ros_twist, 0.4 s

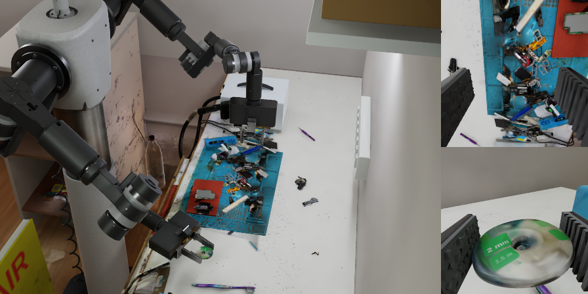R 504 -371 105, 92 -39 -10, -40 -92 -4, 52. L 572 29 226, 0 0 -100, -100 -5 0, 58. Camera 785 -1495 1327, -16 79 -59, 98 20 0

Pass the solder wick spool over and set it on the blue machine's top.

right_twist: {linear: {x: -0.171, y: -0.339, z: 0.060}, angular: {x: -0.10, y: -0.04, z: -0.47}}
right_gripper: {position: 0.046}
left_twist: {linear: {x: 0.000, y: 0.000, z: 0.000}, angular: {x: 0.00, y: 0.00, z: 0.00}}
left_gripper: {position: 0.057}
